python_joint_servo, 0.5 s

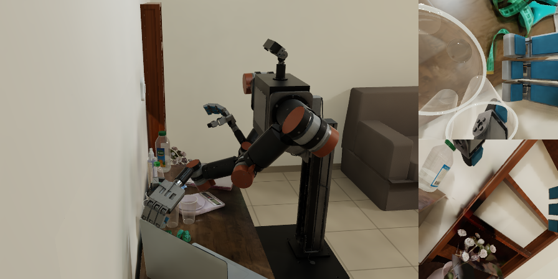R joints 87 -86 36 73 -110 -128 -29, 283 -480 223, 92 0 -40, -1 100 -3, 141, tips -102 -34 150, -164 -201 127, -135 -219 125, -105 -237 123. L joints -125 -110 -77 28 -93 74 -129, 619 327 75, 20 -35 -92, 6 94 -35, 2, tips -99 77 128, -80 85 111, -54 98 107, -28 110 96. Camera 523 1775 936, -10 -93 -34, -99 11 0
right.servo_j([1.518, -1.505, 0.630, 1.274, -1.927, -2.240, -0.499])
right.gripper.move(0.141)
right.move_thumb(-0.102, -0.034, 0.150)
right.move_index(-0.164, -0.201, 0.127)
right.move_middle(-0.135, -0.219, 0.125)
right.move_ring(-0.105, -0.237, 0.123)
left.servo_j([-2.183, -1.921, -1.344, 0.490, -1.625, 1.300, -2.255])
left.gripper.move(0.002)
left.move_thumb(-0.099, 0.077, 0.128)
left.move_index(-0.080, 0.085, 0.111)
left.move_middle(-0.054, 0.098, 0.107)
left.move_ring(-0.028, 0.110, 0.096)

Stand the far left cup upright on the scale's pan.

left.servo_j([-2.187, -1.919, -1.346, 0.477, -1.622, 1.298, -2.263])
left.move_index(-0.080, 0.084, 0.110)
left.move_middle(-0.053, 0.097, 0.105)
left.move_ring(-0.027, 0.109, 0.094)
